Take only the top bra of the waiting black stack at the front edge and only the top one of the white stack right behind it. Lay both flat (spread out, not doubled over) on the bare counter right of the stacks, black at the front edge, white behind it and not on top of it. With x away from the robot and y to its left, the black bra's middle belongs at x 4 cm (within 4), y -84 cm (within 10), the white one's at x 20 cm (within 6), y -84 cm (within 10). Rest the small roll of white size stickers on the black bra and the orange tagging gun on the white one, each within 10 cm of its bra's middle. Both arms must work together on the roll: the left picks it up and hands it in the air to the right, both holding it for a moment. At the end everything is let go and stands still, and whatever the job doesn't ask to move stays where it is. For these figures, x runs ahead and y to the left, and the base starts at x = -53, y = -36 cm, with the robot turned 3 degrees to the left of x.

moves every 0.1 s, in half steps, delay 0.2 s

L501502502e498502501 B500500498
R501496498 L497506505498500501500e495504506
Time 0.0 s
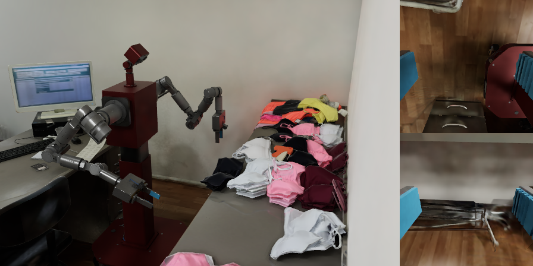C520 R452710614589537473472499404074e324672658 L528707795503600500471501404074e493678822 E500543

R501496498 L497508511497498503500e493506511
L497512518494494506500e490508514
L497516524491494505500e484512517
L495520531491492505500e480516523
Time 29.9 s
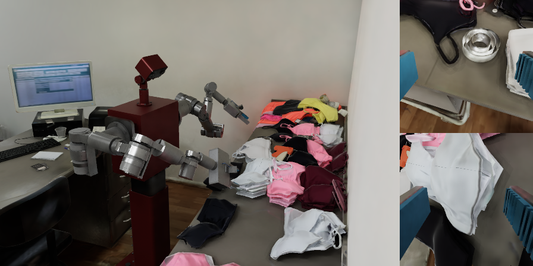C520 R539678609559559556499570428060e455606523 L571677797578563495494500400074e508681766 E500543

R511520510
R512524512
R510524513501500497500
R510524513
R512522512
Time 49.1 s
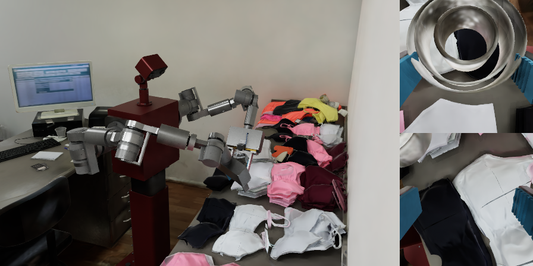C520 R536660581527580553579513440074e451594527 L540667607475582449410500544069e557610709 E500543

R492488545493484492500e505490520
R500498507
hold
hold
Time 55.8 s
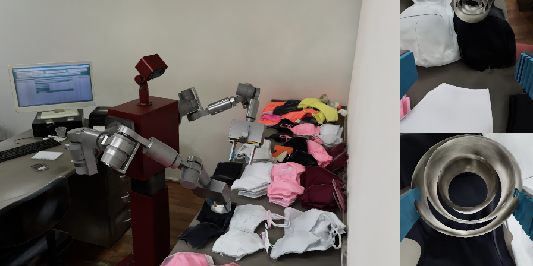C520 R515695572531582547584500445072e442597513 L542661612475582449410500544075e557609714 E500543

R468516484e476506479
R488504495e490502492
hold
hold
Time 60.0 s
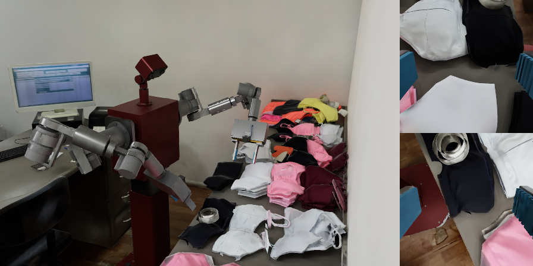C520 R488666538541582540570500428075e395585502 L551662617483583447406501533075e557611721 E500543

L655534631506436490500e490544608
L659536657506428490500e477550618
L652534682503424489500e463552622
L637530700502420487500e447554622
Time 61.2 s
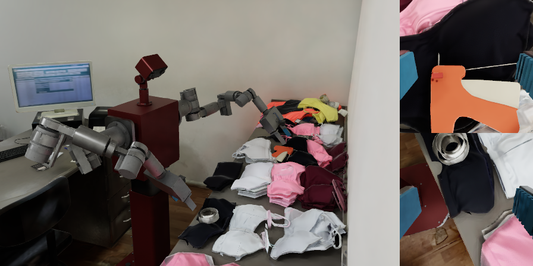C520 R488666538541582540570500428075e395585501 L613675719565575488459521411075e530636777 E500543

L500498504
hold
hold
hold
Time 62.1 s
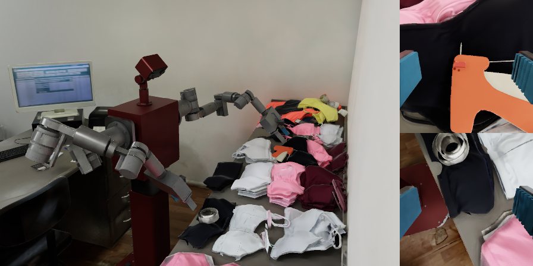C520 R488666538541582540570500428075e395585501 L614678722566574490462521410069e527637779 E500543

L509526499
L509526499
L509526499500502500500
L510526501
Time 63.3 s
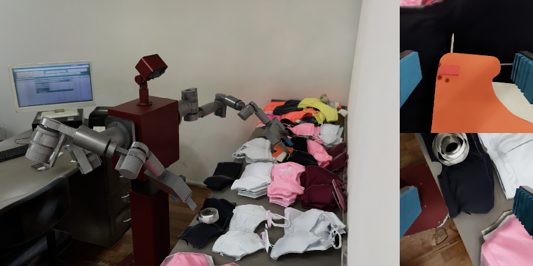C520 R488666538541582540570500428075e395585501 L621692722566574489462521410069e528637778 E500543

L506510499
L506508499
L506508499
L506508499
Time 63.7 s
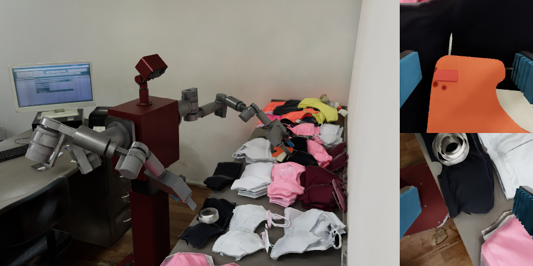C520 R488666538541582540570500429075e395585501 L622694722566574489462521410068e529637778 E500543

L502506499
L500502500501500502467
L500500500501500502467
L500500500500500500486
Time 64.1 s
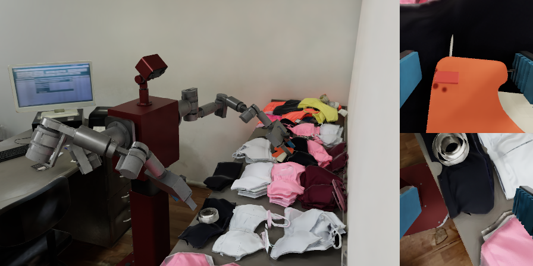C520 R488666538541582540570500429075e395585501 L623695722566574490462521410049e530637778 E500543

L500500500500500500488
L500500500500500500488
L500500500500500500488
L502488499
L504476500
L504478500
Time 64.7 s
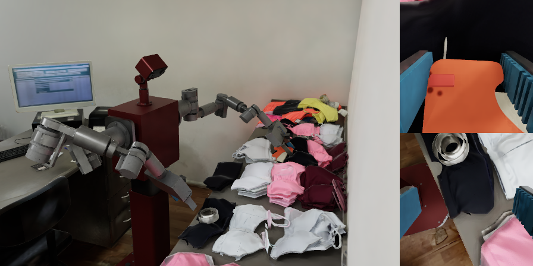C520 R488666538541582540570500429075e395585501 L623695722565575490461522410049e530637777 E500543

L503488498
L501496497
hold
hold
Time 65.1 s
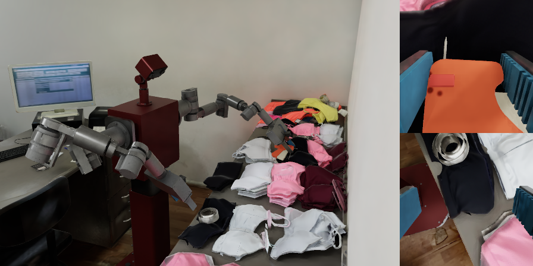C520 R488666538541582540570500429075e395585501 L623692721565575490461522410049e531637777 E500543

L503484501e500498500
L506444503501500497490e505496497
L504402500501502497490e508494493
L494380494499506498490e513492490
L480380489497510499490e513492490
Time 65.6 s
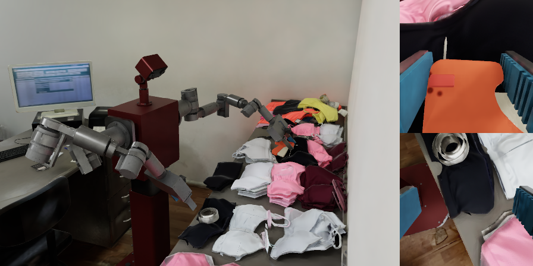C520 R488666538541582540570500429075e395585501 L624681722566574490461523411049e532636776 E500543

L472400488497512502490e511492491
L476438491498510501490e508494493
L490474494e503498498
L497494499
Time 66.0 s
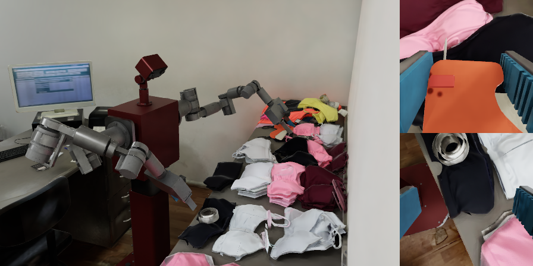C520 R488666538541582540570500429075e395585501 L619661720565574484455521413049e534635775 E500543

hold
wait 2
L502500492e505498497
L509500472498506501490e513494487
L514498445498512501490e526490478
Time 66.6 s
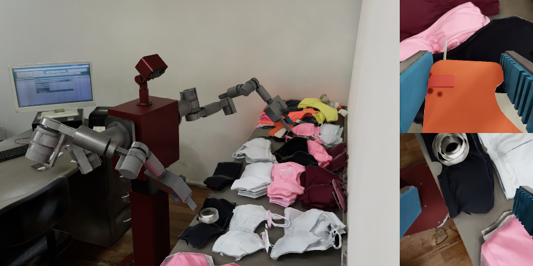C520 R488666538541582540570500429075e395585501 L619661720565575484454522414049e535634773 E500543

L520498419498514501490e539488463
L521500390498518501490e548484448
L519502366497524499490e553482436
L514502346497526499490e555480424
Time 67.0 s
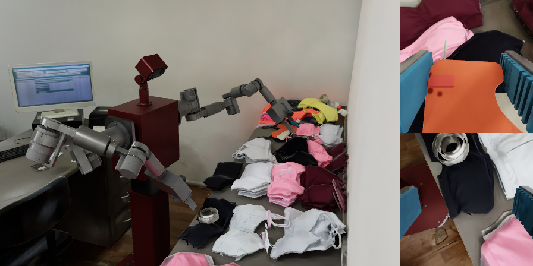C520 R488666538541582540570500429075e395585501 L623660703562574476445520419049e542632766 E500543

L507504326497528502490e557476408
L495508310498530501490e554476394
L479512299498532501490e548478384
L462512290497534499490e537480374
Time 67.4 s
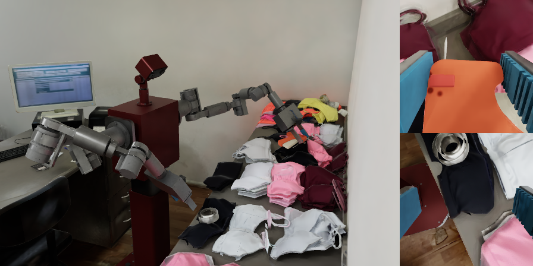C520 R488666538541582540570500429075e395585501 L625661668556574463430518431049e553628747 E500543

L447514288497534499490e527482368
L429518289499534498490e514484362
L412520292498532497490e500488358
L398520300498532497490e486492362
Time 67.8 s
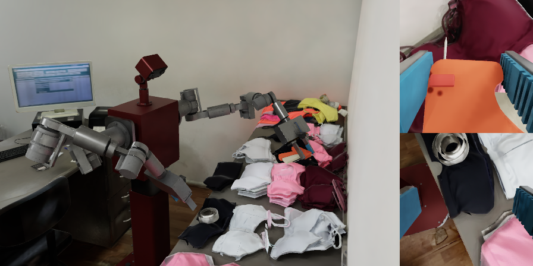C520 R488666538541582540570500429075e395585501 L615664623545573449415518450049e559624721 E500543

L386520310498532497490e474494365
L375520323497530495490e463496373
L371520340497530495490e455500385
L371518360495528496490e449502398
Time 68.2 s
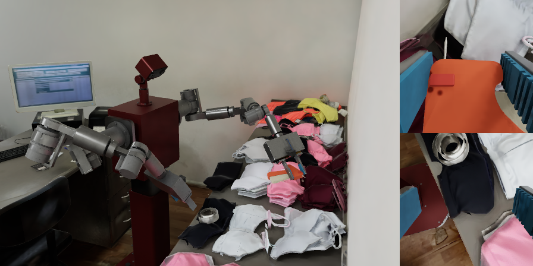C520 R488666538541582540570500428075e395585501 L592668583535571438407520470049e554623693 E500543

L372514378495524496490e447504410
L379512397497522495490e447504422
L393512417496518498490e451504436
L413508435496514498490e458504453
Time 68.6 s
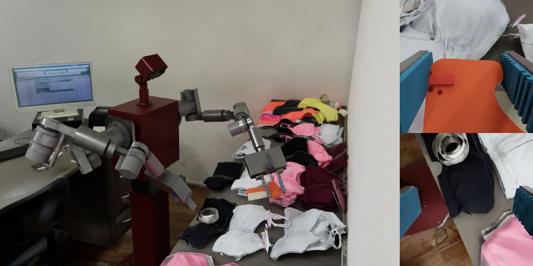C520 R488666538541582540570500428075e395585501 L565672556525568431403522487049e545623674 E500543

L436504454498512497490e469504467
L462502476499508498490e483502482
L486502492e494500494
hold
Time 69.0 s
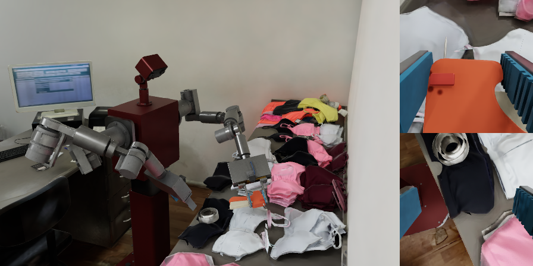C520 R488666538541582540570500428075e395585501 L551673546520566428403524495049e538624666 E500543

hold
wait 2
L504538500e499520498
L503610498e499560498
L497628502e496568498
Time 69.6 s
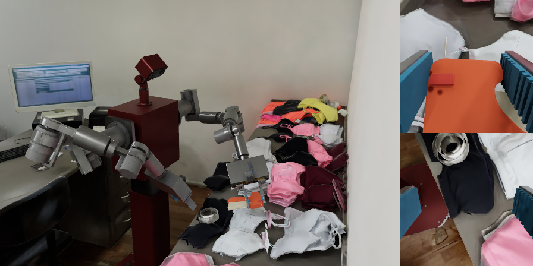C520 R488666538541582540570500428075e395585501 L551676546519566427403523495049e537627665 E500543

L495568503e497536499
L498512501
hold
hold
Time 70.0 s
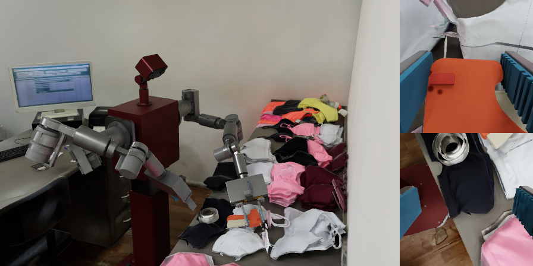C520 R488666538541582540570500428075e395585501 L551692546520566428403523495049e537634665 E500543

hold
hold
L500500500500500500519
L500500500500498500519
L500500500500498500508
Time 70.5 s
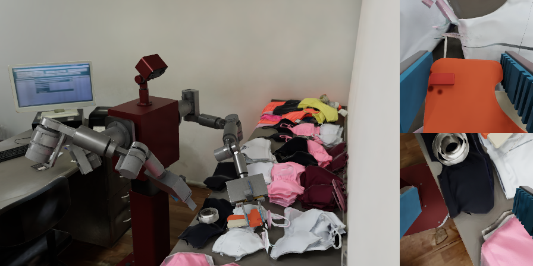C520 R488666538541582540570500428075e395585501 L551692546520566428403523495059e537634665 E500543

hold
hold
hold
L497490506
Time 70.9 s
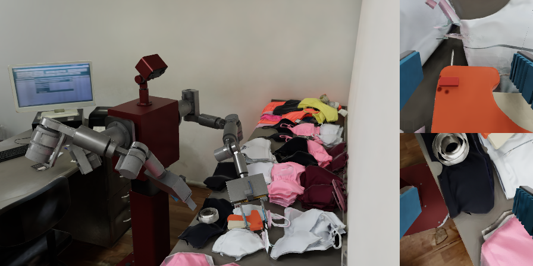C520 R488666538541582540570500428075e395585501 L552692546520566428403523494066e537634666 E500543

L496480514
L500480512
L499480510
L497476511
L497472511
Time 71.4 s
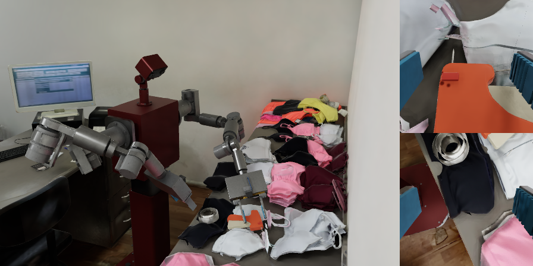C520 R488666538541582540570500428075e395585501 L550689549520566428403523494066e539632667 E500543

L499472510
L500482507
L501494502
hold
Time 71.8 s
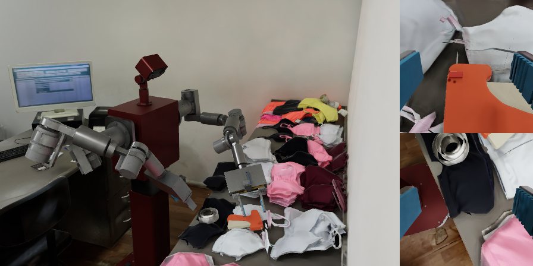C520 R488666538541582540570500428075e395585501 L550683550520566428403523494066e541629669 E500543

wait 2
L502496508499498503500e506496506
L509484527501494506500e517486520
L518468550503488512500e530474538
L522452573501480518500e538464557
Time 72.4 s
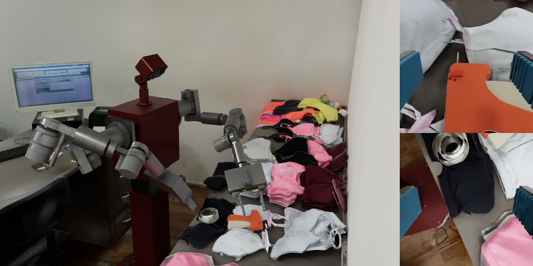C520 R488666538541582540570500428075e395585501 L551683553520567429403522493066e544627673 E500543

L524438592501478518500e543456572
L524428607501476518500e543452584
L519422614500474516500e537452590
L513422616497476511500e530456594
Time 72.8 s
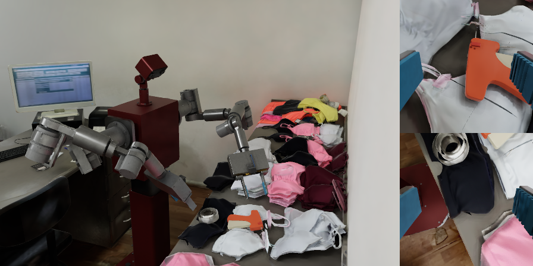C520 R488666538541582540570500428075e395585501 L555671572522571433403508477066e551619686 E500543

L510430611495478508500e522464592
L509440597496482505500e515470580
L505454576497486502500e508478560
L504472546498492501500e504488537
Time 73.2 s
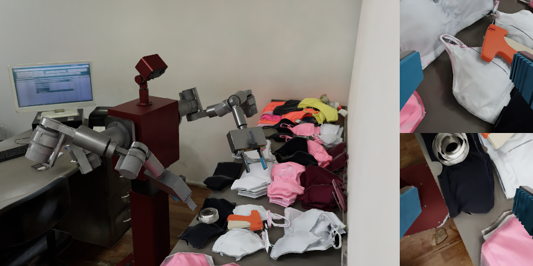C520 R488666538541582540570500428075e395585501 L557657595528571435408501462066e556612702 E500543

L501490518e501496513
L500498504
hold
hold
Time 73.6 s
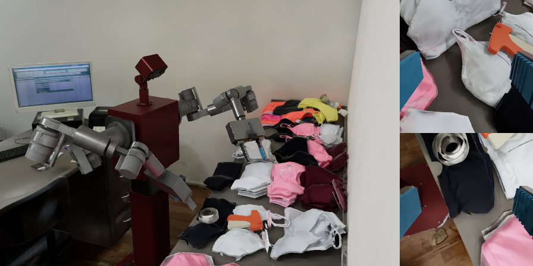C520 R488666538541582540570500428075e395585501 L557653601529571436409500459066e557610709 E500543

hold
hold
hold
hold
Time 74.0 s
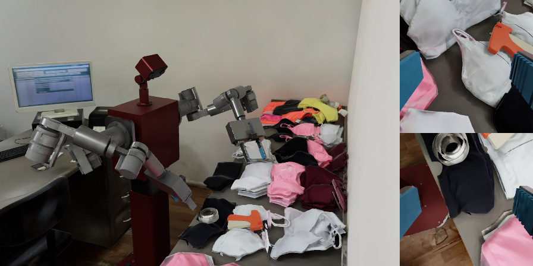C520 R488666538541582540570500428075e395585501 L557653601530571436409500458066e557610709 E500543

hold
hold
hold
hold
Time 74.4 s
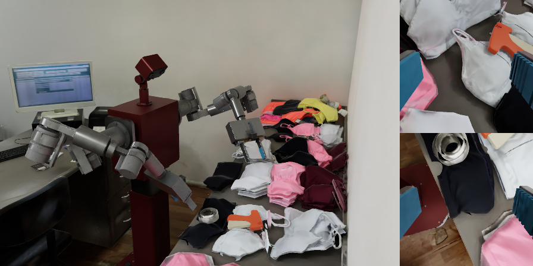C520 R488666538541582540570500428075e395585501 L557653601530571436409500458066e557610709 E500543

hold
hold
hold
hold
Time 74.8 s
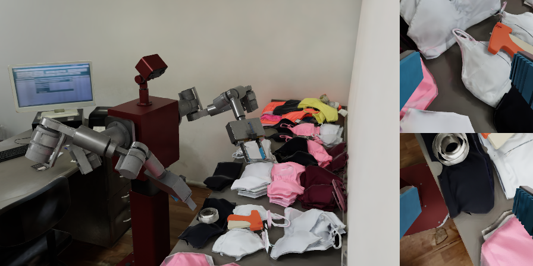C520 R488666538541582540570500428075e395585501 L557653601530571436409500458066e557610709 E500543

done
